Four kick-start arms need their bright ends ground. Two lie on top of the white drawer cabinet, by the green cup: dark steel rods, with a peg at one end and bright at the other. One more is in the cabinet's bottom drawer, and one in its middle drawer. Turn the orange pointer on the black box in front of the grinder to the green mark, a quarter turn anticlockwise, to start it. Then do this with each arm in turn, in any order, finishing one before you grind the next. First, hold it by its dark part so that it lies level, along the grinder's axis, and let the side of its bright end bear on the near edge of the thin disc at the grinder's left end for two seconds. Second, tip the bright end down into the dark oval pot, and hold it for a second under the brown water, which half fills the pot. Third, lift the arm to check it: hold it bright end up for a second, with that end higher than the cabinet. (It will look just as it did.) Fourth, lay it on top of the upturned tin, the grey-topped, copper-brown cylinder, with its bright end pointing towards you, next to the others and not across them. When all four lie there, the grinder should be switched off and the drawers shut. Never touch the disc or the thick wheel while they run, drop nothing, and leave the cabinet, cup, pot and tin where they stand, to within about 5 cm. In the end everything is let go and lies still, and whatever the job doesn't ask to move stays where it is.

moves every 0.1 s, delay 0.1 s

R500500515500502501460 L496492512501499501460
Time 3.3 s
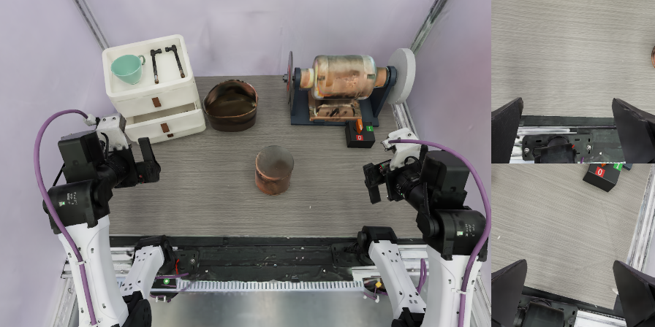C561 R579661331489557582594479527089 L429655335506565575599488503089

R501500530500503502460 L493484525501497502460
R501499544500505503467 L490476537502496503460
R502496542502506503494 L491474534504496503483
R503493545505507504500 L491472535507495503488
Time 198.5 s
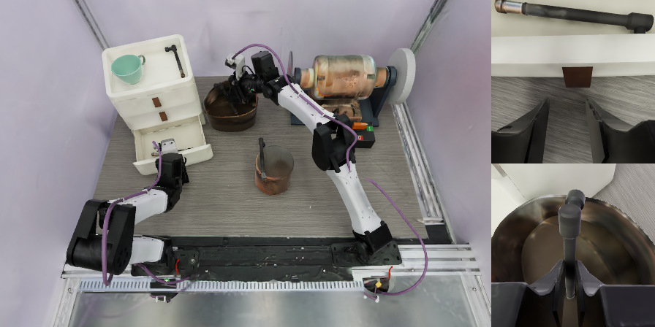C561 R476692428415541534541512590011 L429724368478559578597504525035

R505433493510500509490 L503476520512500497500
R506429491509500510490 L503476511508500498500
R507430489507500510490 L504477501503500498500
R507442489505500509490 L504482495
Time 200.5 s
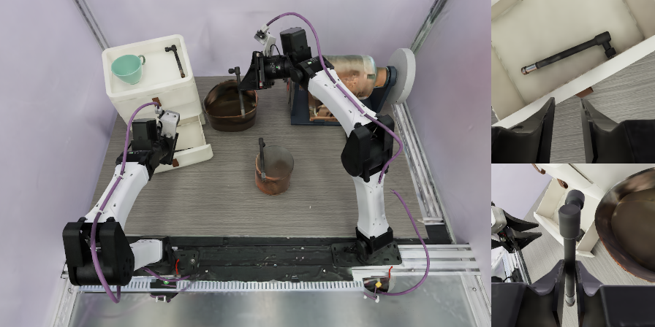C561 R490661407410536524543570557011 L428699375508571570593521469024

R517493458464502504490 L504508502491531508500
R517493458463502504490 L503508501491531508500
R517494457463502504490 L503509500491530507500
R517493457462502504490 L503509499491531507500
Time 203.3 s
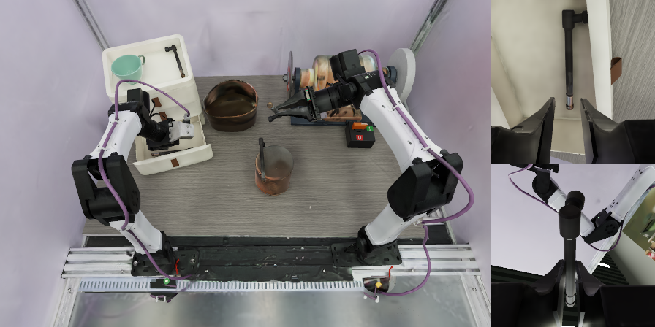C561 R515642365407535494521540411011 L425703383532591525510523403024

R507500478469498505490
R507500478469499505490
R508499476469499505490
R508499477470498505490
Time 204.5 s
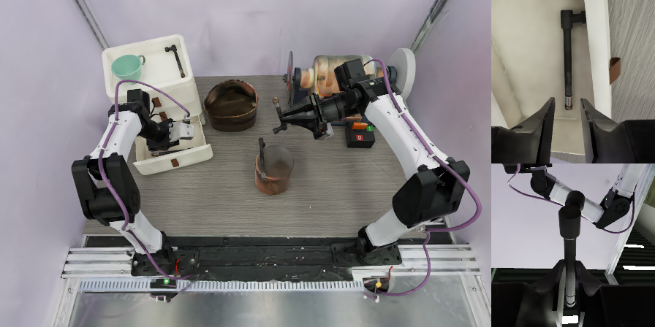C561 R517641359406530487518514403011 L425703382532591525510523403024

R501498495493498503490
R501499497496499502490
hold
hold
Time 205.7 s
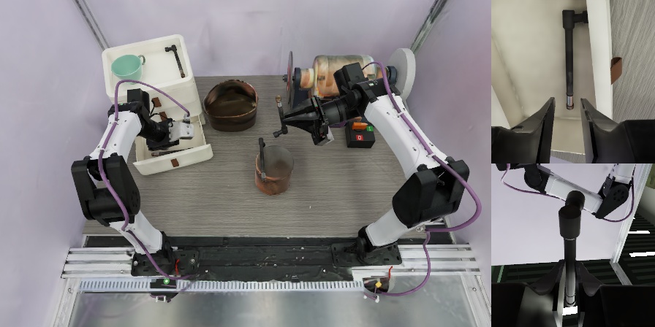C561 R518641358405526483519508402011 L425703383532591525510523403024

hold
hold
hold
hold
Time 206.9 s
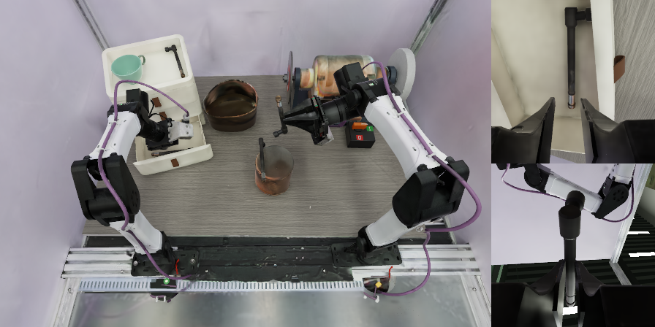C561 R518641358405526484519508402011 L423704384532591526511524404024

L487537511495501498500
L490533511496501497500
L493526510498501497500
L496523509498501497500
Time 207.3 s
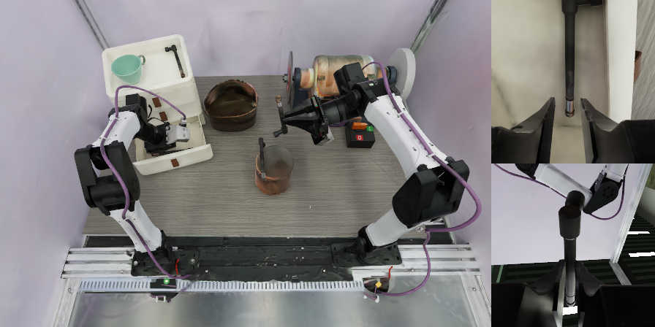C561 R518641358405526484519508402011 L419714386532592521512518402024

R495506502507498496490 L499520507498501497500
R491512504514497492490 L502519505498501496500
R487517505520495488490 L503519503497501496500
R485520507524494485490 L503520502497501496500
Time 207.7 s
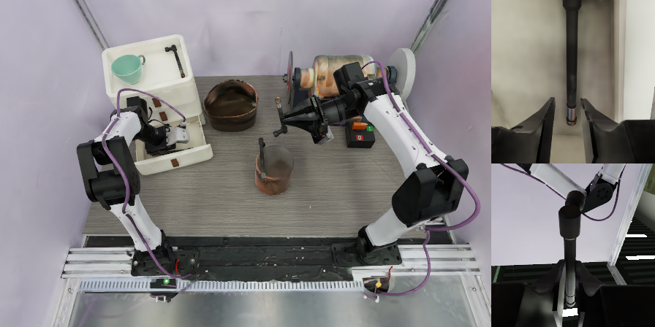C561 R517643359406531485520514403011 L418718387532593520512517402024

R484521503526491484490 L503517501497501496500
R486522502527490483490 L503513500497501496500
R489524502527490483490 L503510499498501496500
R490525502527489483490 L503509499498500496500
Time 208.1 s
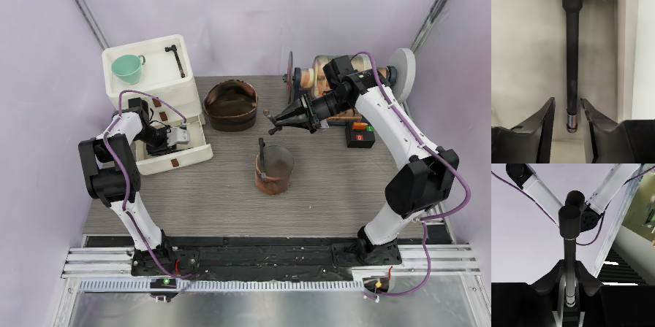C561 R513648361412545486530532410011 L418720388532593519511516402024

R492525502526488482490 L503509499498500496500
R492524503526487482490 L504509499498500496500
R494524504526486482490 L504508498498500497500
R496525503526486482490 L503505499498501497500
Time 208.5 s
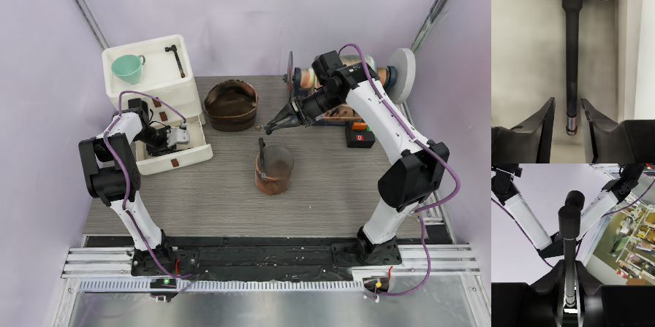C561 R510654362420559489545546423011 L418722388534592518512515402024

R498525503525485482490 L502502499
R499524504525484482490
R500522505525483482490 L500498500
R501522506525483481490 L500497500
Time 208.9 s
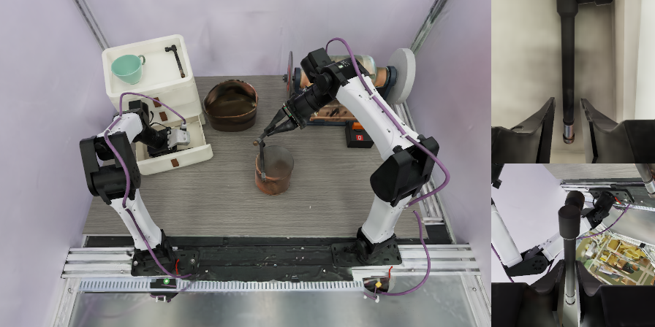C561 R509659363430571492561553441011 L419723387536592517511514402024

R503522506524482481490 L500497500
R505522506524482481490 L500497501
R507521507523481481490 L500497501
R508521507523481480490 L500497502
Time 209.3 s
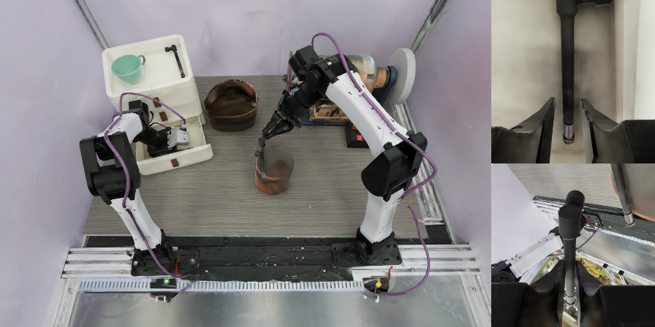C561 R508665365441580496575554462011 L419723387536592517511514402024

R508518508523481480490 L500497502
R509518509523480479490 L499497503
R512521510521482477490 L500498502
R514523512519484475490
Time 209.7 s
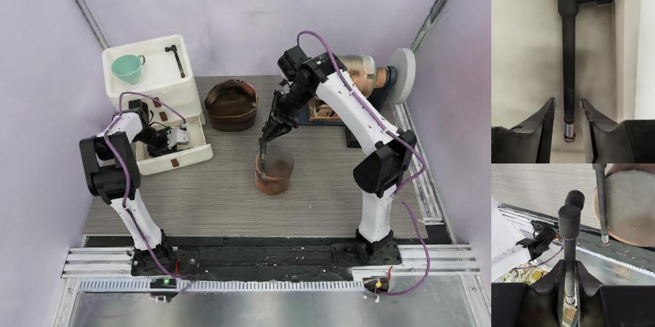C561 R508669366452588501587548485011 L419723388536592517511514402024

R514521510515489478490
R513519508512492480490
R511516506509494483490
R509514505508496485490
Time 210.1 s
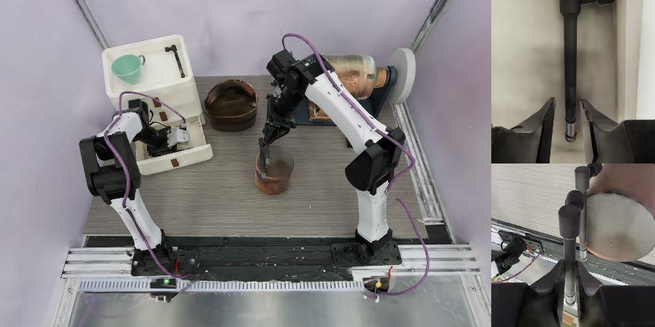C561 R510674368464593504593536496011 L419723388536592517511514402024

R507514504507496486490
R507513504507497487490
R507513504506497487490
R507514504506497487490
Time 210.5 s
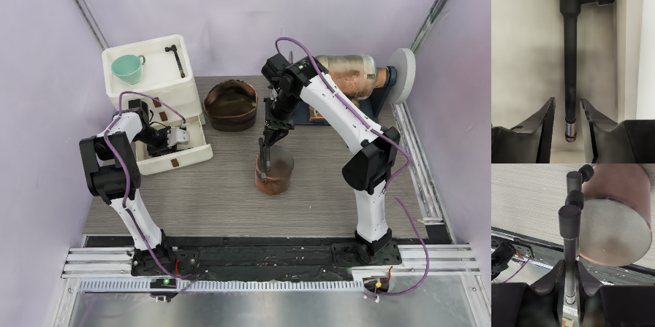C561 R509677367469595505595531499011 L419723388536592517511514402024

R507513504506497487490
R507510504505497488490
R508507504505498490490
R509504504505498491490
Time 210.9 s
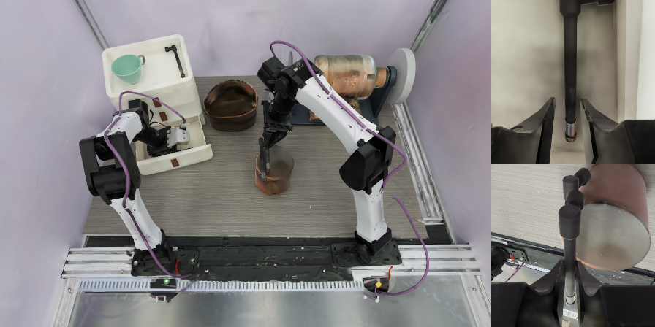C561 R509680368473596504596527500011 L419723388536592517511514402024

R509502504506498492490
R509501504506498492490
R508501503506498493490
R506500503505499494490
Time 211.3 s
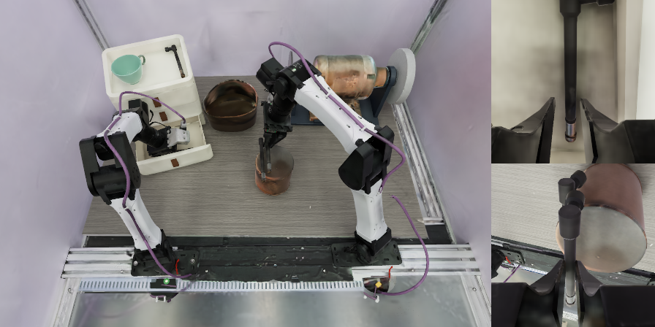C561 R510680368476597506597524502011 L419723388536592517511514402024

R505500503504500496490
R504500503502500497490
R503500503
R501499501
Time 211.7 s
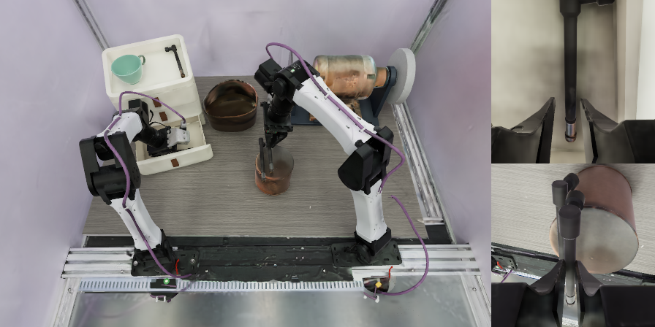C561 R511680368480598509598520503011 L419723388536592517511514402024

hold
R500502500
R500502500
R500502500
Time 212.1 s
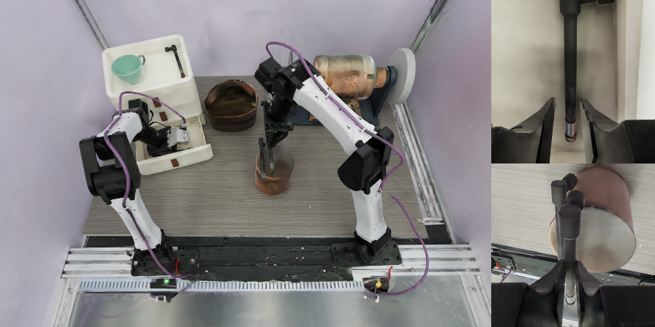C561 R511680368480598509598520503011 L419723388536592517511514402024

hold
hold
hold
hold
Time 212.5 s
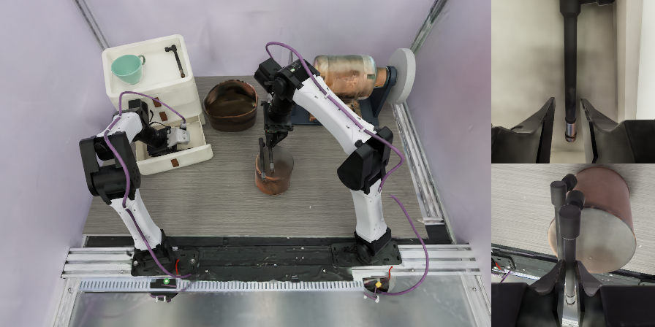C561 R511680368480598508598520503011 L419723388536592517511514402024

hold
hold
hold
hold
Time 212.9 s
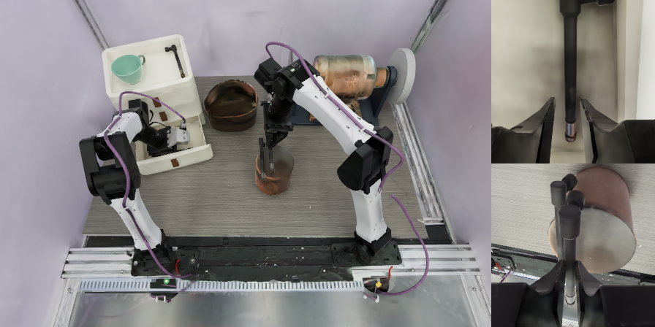C561 R511680368480598508598520503011 L419723388536592517511514402024

hold
hold
hold
hold
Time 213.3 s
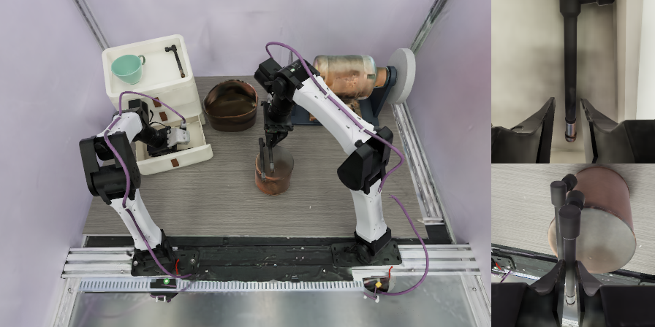C561 R511680368480598508598520503011 L419723388536592517511514402024

hold
hold
hold
hold
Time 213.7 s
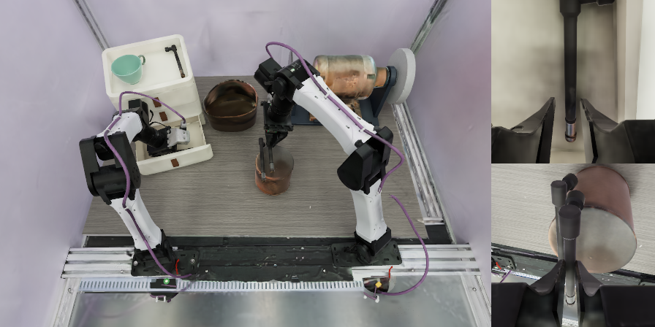C561 R511680368480598508598520503011 L419723388535592517511514402024

hold
hold
hold
hold
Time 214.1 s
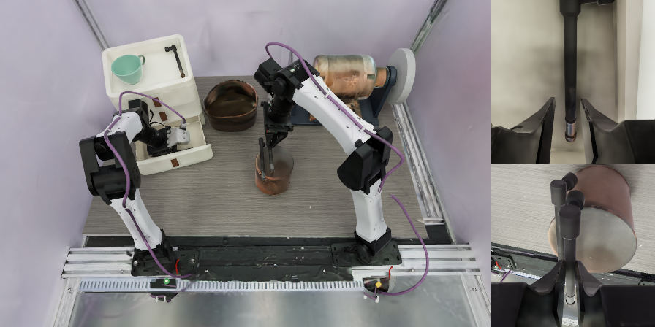C561 R511680368480598508598520503011 L418723388535592517511514402024

hold
hold
hold
hold
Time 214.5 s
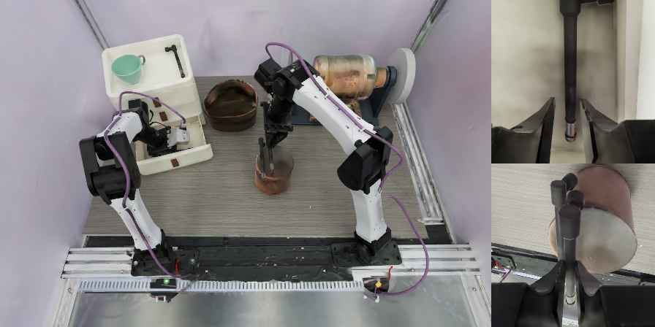C561 R511680368480598508598520503011 L418723388535592517511514402024

hold
hold
hold
hold
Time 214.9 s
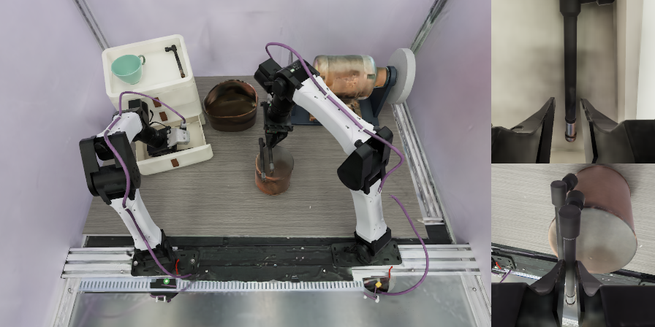C561 R511680368480598508598520503011 L418723388535592517511514402024

hold
hold
hold
hold
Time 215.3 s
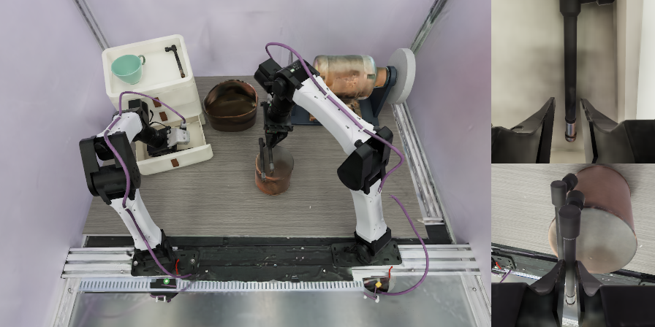C561 R511680368480598508598520503011 L418723388535592517511514402024

hold
hold
hold
hold
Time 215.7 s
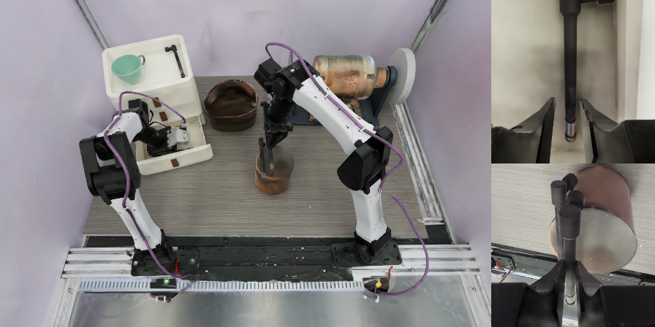C561 R511680368480598508598520503011 L418723388535592517511514402024

hold
hold
hold
hold
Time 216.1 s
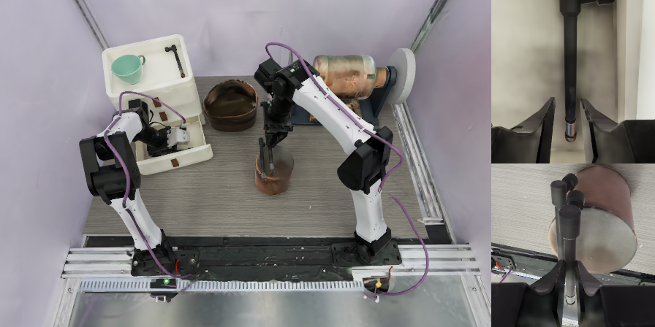C561 R511680368480598508598520503011 L418723388535592517511514402024

hold
hold
hold
hold
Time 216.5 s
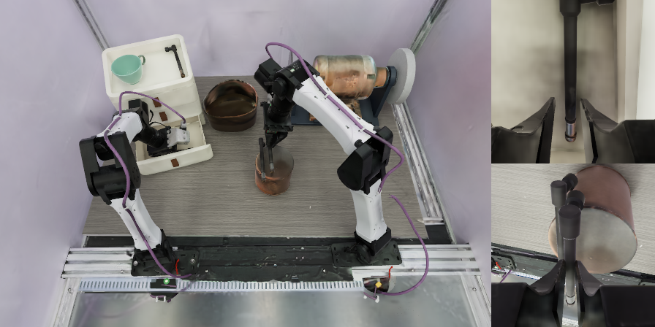C561 R511680368480598508598520503011 L418723388535592517511514402024

hold
hold
hold
hold
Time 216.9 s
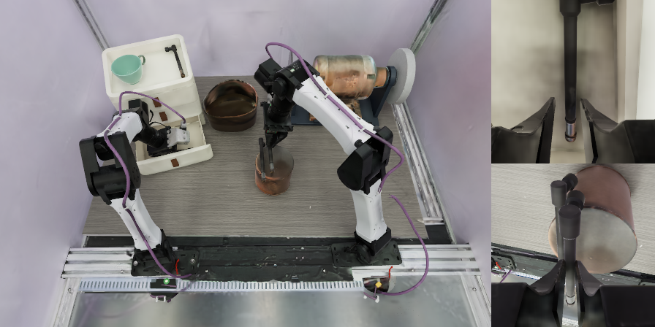C561 R511680368480598508598520503011 L418723388535592517511514402024

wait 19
R500509501 L500502499500500500495
R501518502 L500504499500500500495
R501524502499500500490 L500503499
R500520502
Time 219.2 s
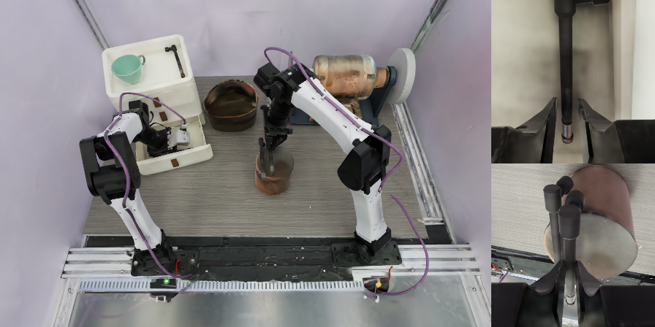C561 R512687367483598504599517503011 L419723387536592516511513401019

R498511504503499503490 L499500502
R498507504504499503490 L499500502
R499503503504499503490 L500500502501500501481
R500503502503499503490 L500500502501500501481
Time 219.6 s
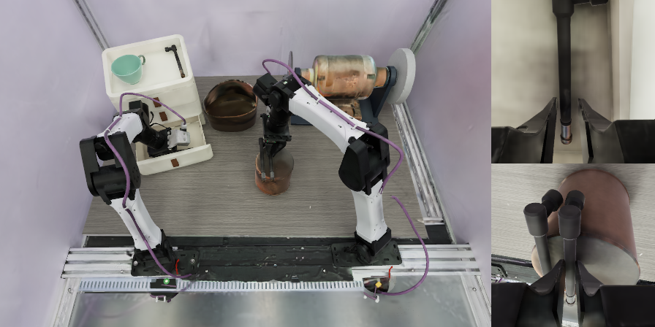C561 R512693367483598504598517503011 L419723387535592517511514402011

R500503502 L500501500501499500489
R500502502 L499501499500499500490
R500503502 L499491500503499501489
R500503502 L500482501505499502490
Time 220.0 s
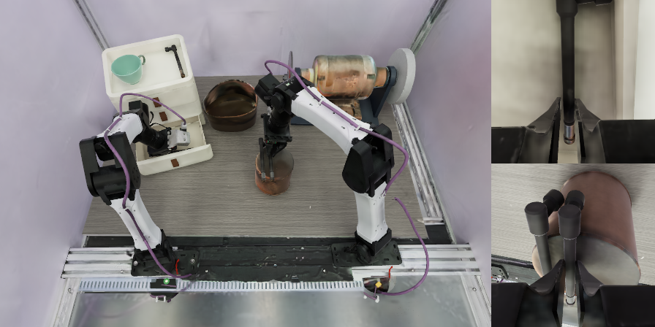C561 R512693367481598505598519503011 L419723387535592518511515402011

R500503502 L499470501507499502490
R501502502 L498460502509500503490
R500502501 L500450505511500502490
R500502501 L501447508512500501490
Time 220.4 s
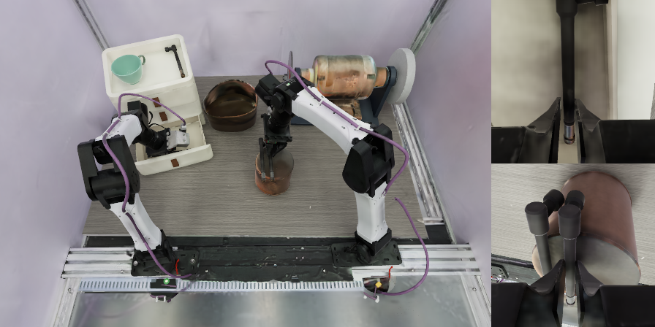C561 R512693367480598505598519503011 L417719385532593520511517402011

R501502501 L502451509511500500490
R501502501 L502456510510500500490
R501502501 L502459513509500500490
R501502501 L502459514510500499490
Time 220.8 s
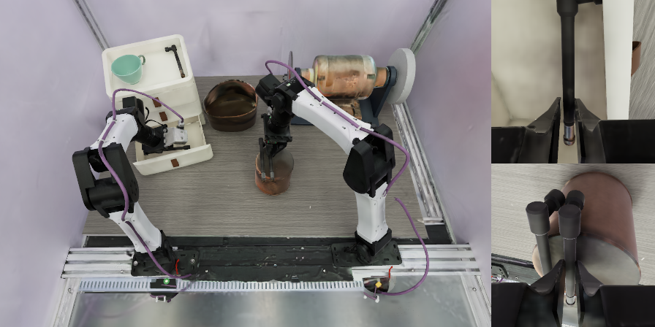C561 R512693367480598505598520504011 L417712384531592523511520403011

R501502501 L502459515510501499490
R501502501 L503460516511501499490
R501502501 L503460517511501499490
R501502501 L502461518512501500490
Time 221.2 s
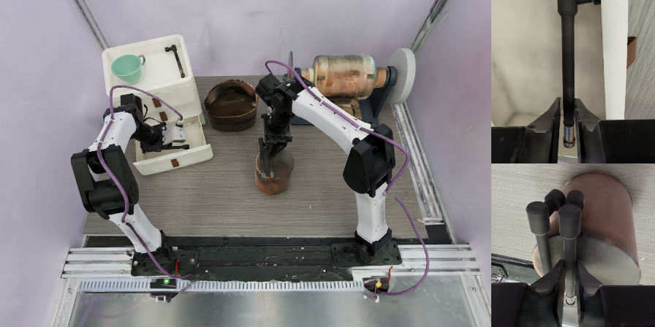C561 R512693367480598505598520504011 L417709384530592523511521403011

R501502501 L502460518512501500490
R501502501 L502463518512501500490
L503465518512501499490
L503468517511501499490
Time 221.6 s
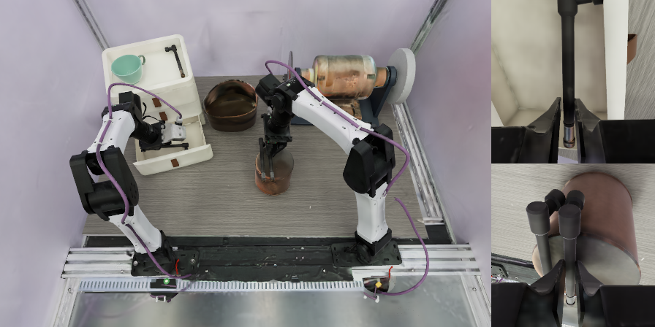C561 R512693367480598505598520504011 L417707384530592524511522403011

L503469517511501499490
L503469517511501499490
L503469517511501499490
L503471516510501499490
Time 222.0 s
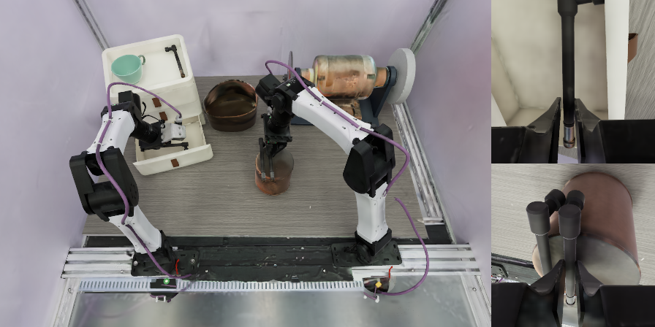C561 R512693367480598505598520504011 L417704385529592526511524404011

L504479512508501499490
L505491507504501498490
L505501502
L504505502
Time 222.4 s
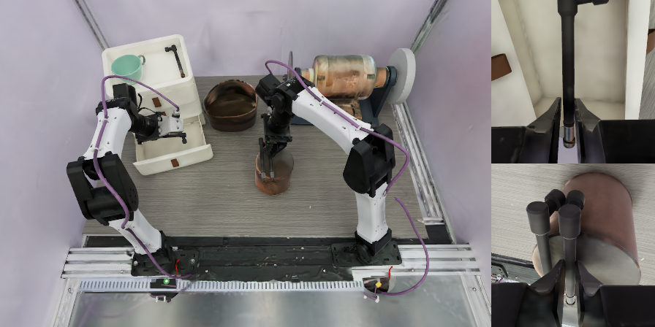C561 R512693367480598505598520504011 L417698388529590533510531406011

L502505501
L501505501
L500505501
L500505501
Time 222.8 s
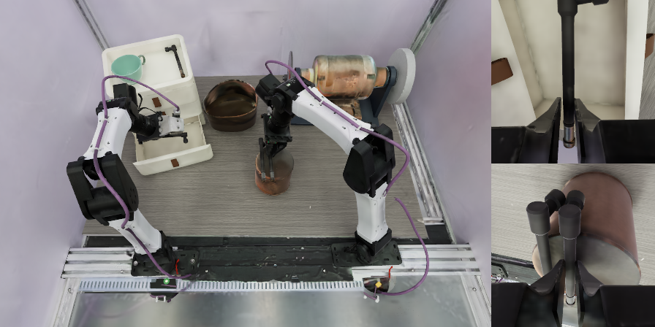C561 R512693367480598505598520504011 L418698388531589533510532406011

L500505501
L499505501
L499505501
L500505500
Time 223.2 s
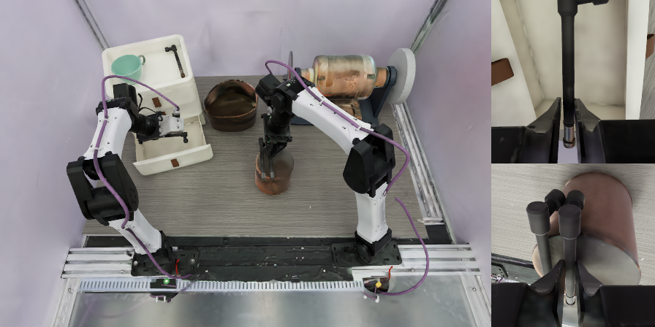C561 R512693367480598505598520504011 L418698388531589534510532406011

L500505500
L500503499
L500502499
L500502498
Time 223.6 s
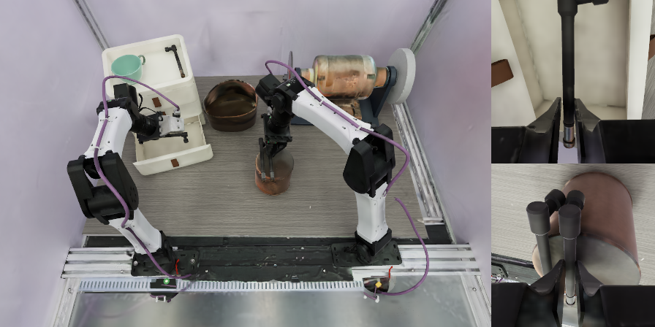C561 R512693367480598505598520504011 L418699389531589533511532406011

L500502498
L500502498
L500502498
L500501498
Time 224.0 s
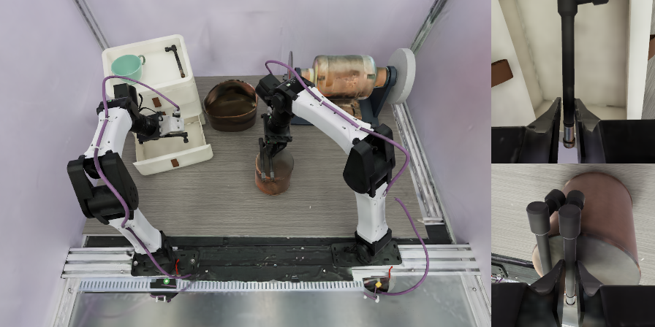C561 R512693367480598505598520504011 L418699389531589533511531406011

hold
hold
hold
hold
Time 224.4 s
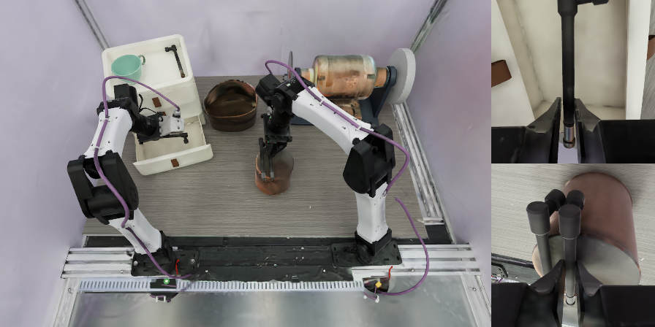C561 R512693367480598505598520504011 L418699388531589533511531406011

hold
hold
hold
hold
